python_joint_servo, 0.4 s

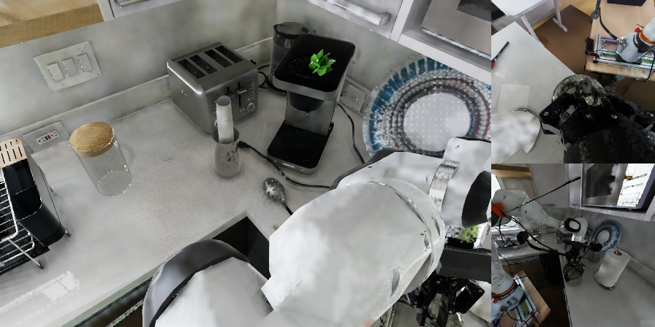R joints 1 12 -32 -105 -17 90 -38, 377 -323 162, -56 -13 -82, -18 98 -3, 32. Camera 92 -54 802, 62 23 -75, 35 -94 0
arm.servo_j([0.010, 0.207, -0.552, -1.831, -0.300, 1.565, -0.671])
arm.gripper.move(0.032)

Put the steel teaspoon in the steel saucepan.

arm.servo_j([0.002, 0.231, -0.561, -1.932, -0.305, 1.678, -0.632])
arm.gripper.move(0.000)
